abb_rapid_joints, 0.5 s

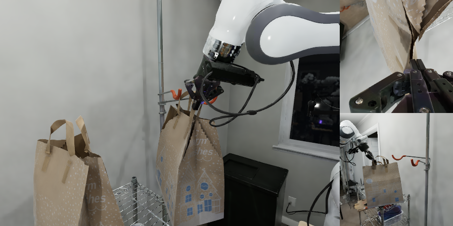R joints 3 -41 23 -125 -6 111 59, 398 181 524, 52 -15 -84, 51 85 16, 4. Camera 62 636 594, 70 -70 -16, -71 -71 -1
MoveAbsJ [3.0,-40.8,23.0,-124.8,-6.2,111.5,59.4], vmax, fine, tool0;
g_MoveTo 3.6;

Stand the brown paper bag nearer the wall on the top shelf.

MoveAbsJ [6.4,-20.6,20.7,-114.0,-1.5,123.8,40.7], vmax, fine, tool0;
g_MoveTo 0.0;
